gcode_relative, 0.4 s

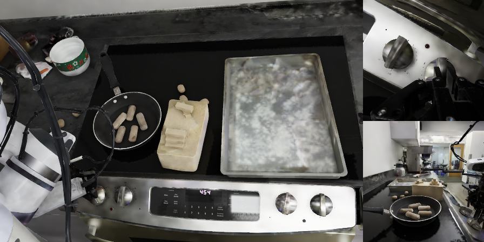R 352 237 20, 6 -21 -98, -39 89 -21, 14. Camera -4 -208 872, 56 22 -80, 14 -98 -17

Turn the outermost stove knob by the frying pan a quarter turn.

G91 G1 X-3.0 Y1.6 Z-1.1 A-14.9 B3.8 C29.0 S0.0
